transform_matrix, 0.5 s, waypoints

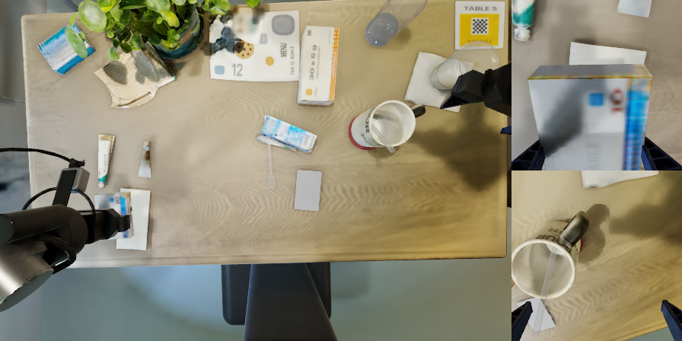R 388 -313 245, 0 0 -100, -40 -91 0, 103. L 210 357 87, -1 0 -100, 3 -100 0, 70. Camera 333 25 699, -5 2 -100, -3 -100 -2
right matrix: 0.915 -0.404 -0.003 0.388 -0.404 -0.915 0.000 -0.313 -0.002 0.001 -1.000 0.245; gripper: 0.103
left matrix: 1.000 0.030 -0.007 0.210 0.030 -1.000 -0.004 0.357 -0.007 0.004 -1.000 0.087; gripper: 0.070

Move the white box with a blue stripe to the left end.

right matrix: 0.915 -0.404 -0.002 0.388 -0.404 -0.915 0.000 -0.314 -0.002 0.001 -1.000 0.244
left matrix: 0.995 -0.096 -0.007 0.188 -0.096 -0.995 0.004 0.444 -0.007 -0.003 -1.000 0.080; gripper: 0.066
